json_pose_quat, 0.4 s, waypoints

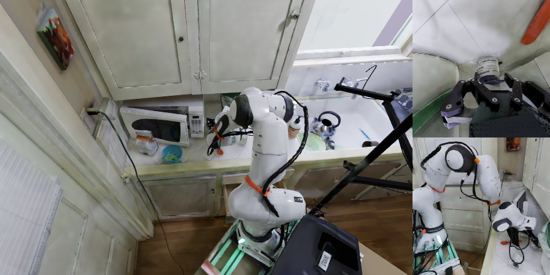R 548 -392 43, 58 -30 -76, 47 88 0, 72. Camera -25 336 1051, 41 -47 -78, -75 -66 0
{"arm": {"position": [0.548, -0.392, 0.043], "rotation": [0.337, 0.227, 0.910, -0.082], "gripper": 0.072}}

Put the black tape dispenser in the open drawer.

{"arm": {"position": [0.547, -0.392, 0.044], "rotation": [0.333, 0.227, 0.911, -0.083], "gripper": 0.032}}
